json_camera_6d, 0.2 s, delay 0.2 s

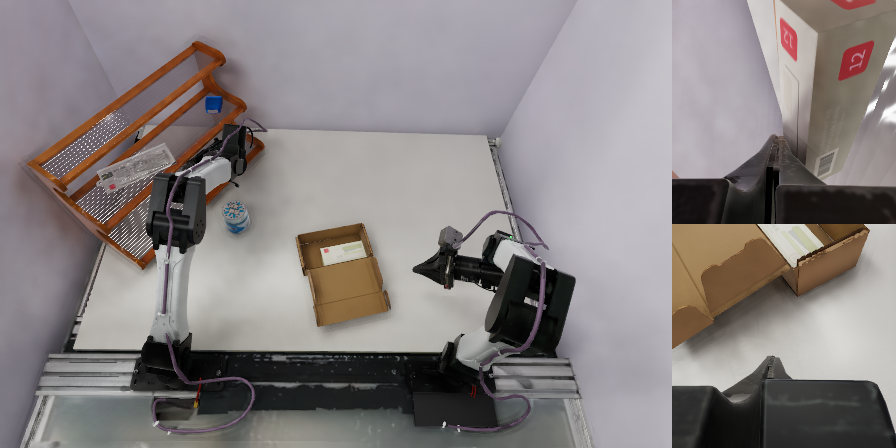R 197 107 980, -92 -12 37, 31 -80 51, 0. L -416 -170 1144, -75 -22 62, 31 71 63, 0. Camera 969, 5 -52 -85
{"right": {"position": [0.197, 0.107, 0.980], "rotation": [-0.235, -0.582, -0.778, 0.312, -0.804, 0.507], "gripper": 0.000}, "left": {"position": [-0.416, -0.170, 1.144], "rotation": [0.582, -0.666, 0.466, 0.313, 0.713, 0.628], "gripper": 0.000}}

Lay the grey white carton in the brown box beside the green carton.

{"right": {"position": [0.197, 0.108, 0.980], "rotation": [-0.234, -0.581, -0.780, 0.311, -0.805, 0.506], "gripper": 0.000}, "left": {"position": [-0.403, -0.162, 1.144], "rotation": [0.594, -0.661, 0.460, 0.320, 0.718, 0.618], "gripper": 0.000}}
